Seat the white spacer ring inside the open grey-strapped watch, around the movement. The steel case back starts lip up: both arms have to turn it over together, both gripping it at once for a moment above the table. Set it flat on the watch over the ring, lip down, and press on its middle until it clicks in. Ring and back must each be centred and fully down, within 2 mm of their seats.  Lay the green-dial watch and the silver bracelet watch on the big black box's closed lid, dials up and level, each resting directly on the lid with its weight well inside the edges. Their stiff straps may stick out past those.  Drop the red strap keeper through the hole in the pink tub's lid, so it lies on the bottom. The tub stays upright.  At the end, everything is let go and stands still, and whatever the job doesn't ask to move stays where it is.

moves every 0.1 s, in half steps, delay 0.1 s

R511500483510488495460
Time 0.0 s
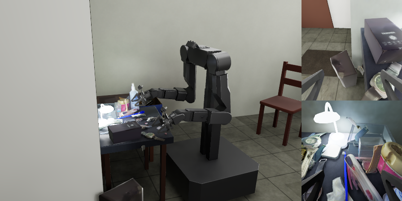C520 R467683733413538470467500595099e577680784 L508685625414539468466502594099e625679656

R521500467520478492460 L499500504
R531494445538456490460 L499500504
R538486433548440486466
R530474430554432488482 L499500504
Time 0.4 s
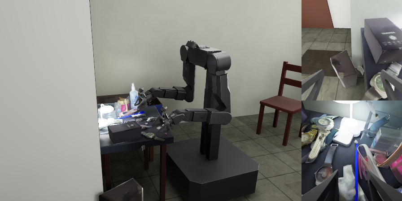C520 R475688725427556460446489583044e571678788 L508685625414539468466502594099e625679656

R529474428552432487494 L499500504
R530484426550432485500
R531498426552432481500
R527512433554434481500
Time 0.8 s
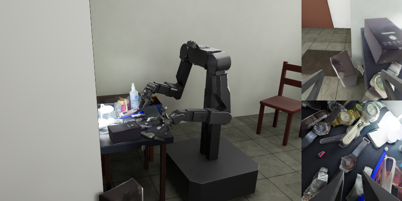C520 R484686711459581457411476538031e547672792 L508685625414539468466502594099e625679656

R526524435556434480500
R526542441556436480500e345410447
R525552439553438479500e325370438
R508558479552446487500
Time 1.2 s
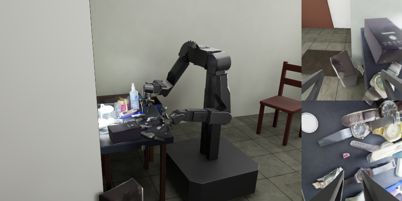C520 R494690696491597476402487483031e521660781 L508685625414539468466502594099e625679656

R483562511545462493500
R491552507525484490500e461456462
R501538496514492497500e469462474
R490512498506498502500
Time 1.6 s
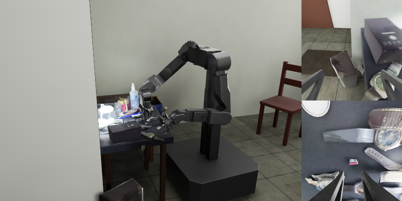C520 R494701695501600499409501458031e504646772 L508685625414539468466502594099e625679656

R490508503
R495506502e485480499
R496502500e485480499
R492496505
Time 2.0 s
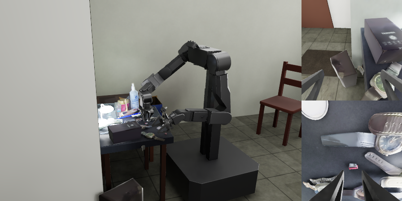C520 R495703694501600500409501458031e502643771 L508685625414539468466502594099e625679656

R487496506
R490496505
R490496503
R493496502
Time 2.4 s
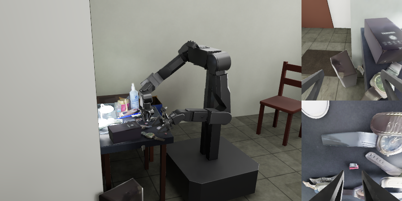C520 R494703695501600501410501457031e501642770 L508685625414539468466502594099e625679656

R496498500
hold
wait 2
R498508506
R497516508500498500500
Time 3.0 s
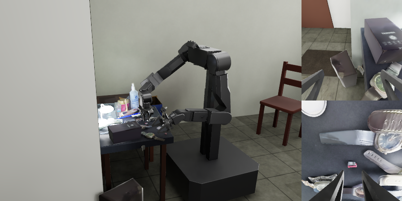C520 R494703695500600500409501458031e501641770 L508685625414539468466502594099e625679656

R497518509e485478501
R499518508e482472498
R498516510504496501500
R503516503
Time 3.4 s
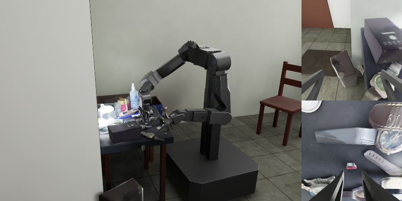C520 R493705696500600499409500458031e499638770 L508685625414539468466502594099e625679656

R505518504
R506518502e491486490
R508516501e489482490
R504510506
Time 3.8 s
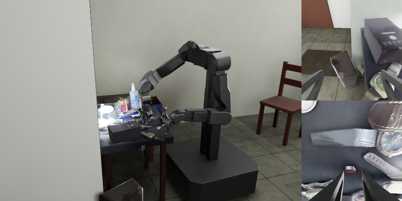C520 R493707696501600499409500458031e498637770 L508685625414539468466502594099e625679656

R501504503
R501504503
R504504501
R504504501
R504504501
hold
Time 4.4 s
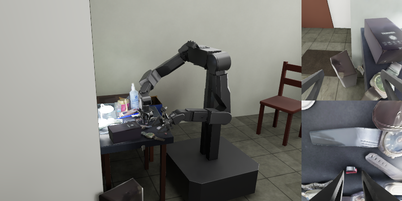C520 R493708696500600500410500457031e497635769 L508685625414539468466502594099e625679656

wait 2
R502504501
R504506501
R504510501
R504512501
R502512501e495490492
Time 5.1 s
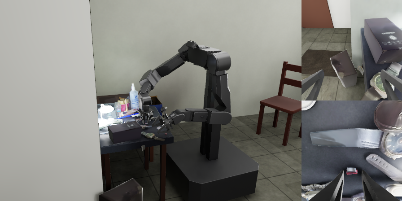C520 R493708696501600499410500457031e497635769 L508685625414539468466502594099e625679656

R503514499e493488489
R506516502
R503514503
R503514503
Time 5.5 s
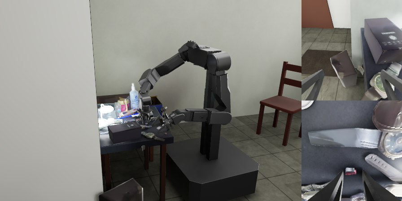C520 R492708696500600499410500456032e496633768 L508685625414539468466502594099e625679656

R503514503
R503514503
R502514505
R502514505
R503514503
R503512503
R503514503
R503514503
R503512503
R503514503
R503512503
R503512503
R503512503
R503510503
R503512503
R504510501
R504510501
R503512503
R504510501
R504512501
R504510501
R503512503
R503512503
R503512503
R503512503
R503512503502502501479
R504510501502502501479
R503510503502500501488
R509506505503500499495
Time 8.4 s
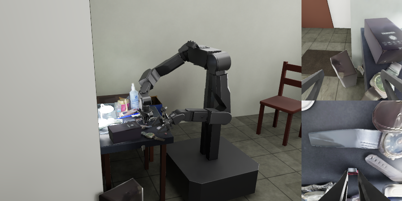C520 R493708695500600499410500457017e496633768 L508685625414539468466502594099e625679656

R507504505502500501495
R507506505503500499495
R509486503501498498505
R509466503
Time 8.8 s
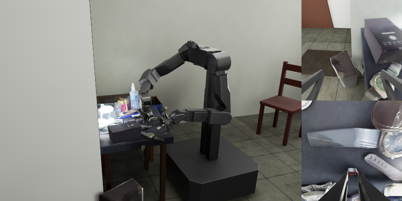C520 R492708696500600500409500458017e496633769 L508685625414539468466502594099e625679656

R500424506
R491388507496494499500
R459370523495492502500e462398539
R442374541493492502500e461382548
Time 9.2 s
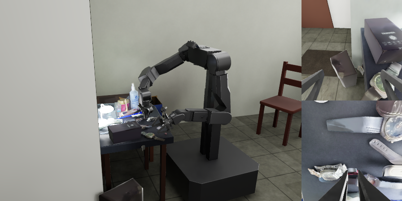C520 R493696700504600503410505457017e493627774 L508685625414539468466502594099e625679656

R424404579500490504500
R423436593502492501500
R422458597503494497500
R411462597503498499500e498430546
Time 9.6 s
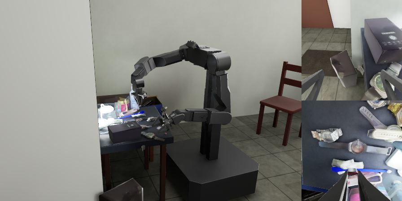C520 R480680715504600503414505450017e489609784 L508685625414539468466502594099e625679656

R403464601501500498500e502436541
R402466611504498501500
R404480610504500501500
R408480605502500501500
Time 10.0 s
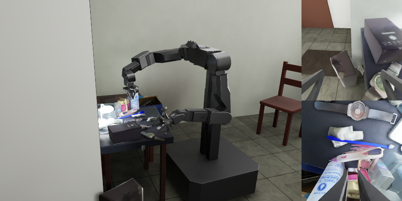C520 R464676736507600505417509445017e490600792 L508685625414539468466502594099e625679656

R415482592498502499500
R427490582497504497500
R457514554494506493500e495472492
R473510539503498499500
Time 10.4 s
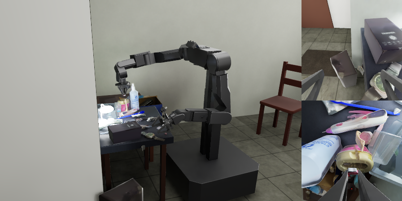C520 R449675755509599505418510444017e491600795 L508685625414539468466502594099e625679656

R482504508501494503500
R498512489
R501512485e492480480
R502508484e492476480
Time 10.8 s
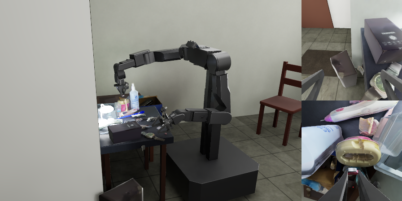C520 R446678760509599506418511444017e490597794 L508685625414539468466502594099e625679656

R498498495
R495492490
R496492488
R497492486
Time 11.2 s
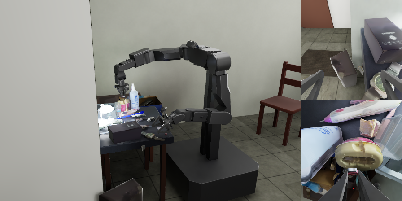C520 R446679760510599507418512444017e489595792 L508685625414539468466502594099e625679656

R497492486
R496492488
R498494489
R498496493
R500498496
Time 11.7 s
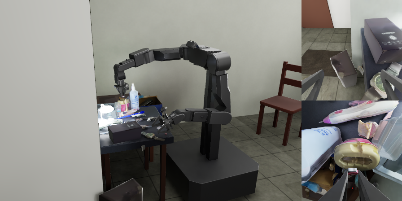C520 R446679759509599507418511443017e489594791 L508685625414539468466502594099e625679656

R500498496
hold
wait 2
R504514495498488499500
R505528493500474500500
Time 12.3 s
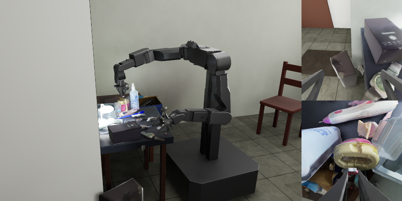C520 R445679758509599506419510442017e489594791 L508685625414539468466502594099e625679656

R510530497504480500500
R513526494503492499500
R508520496e497494486
R510520502e495490485
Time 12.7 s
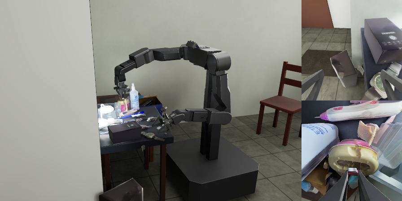C520 R445683756506600506425509435017e488594788 L508685625414539468466502594099e625679656

R505514517507498498500
R499506508
R500506504
R500506506
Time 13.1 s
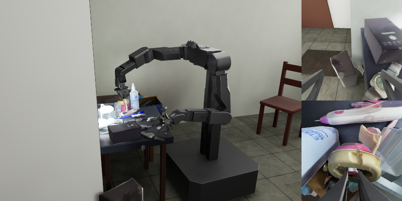C520 R446685757508599506426510434017e488593787 L508685625414539468466502594099e625679656

R500506506
R500506506
R500506506
R500506506
R502506507
R502504507
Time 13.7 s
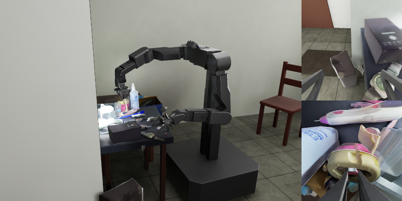C520 R446685757508599506426510434017e488593786 L508685625414539468466502594099e625679656

R500504506
R500502504
hold
R503500497
R503500497
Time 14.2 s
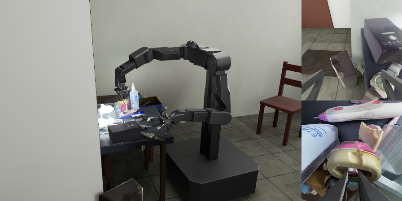C520 R445685758507599508426510434017e488593786 L508685625414539468466502594099e625679656

hold
R503500499498500499514
R503500497498500499509
R503500499500500500505
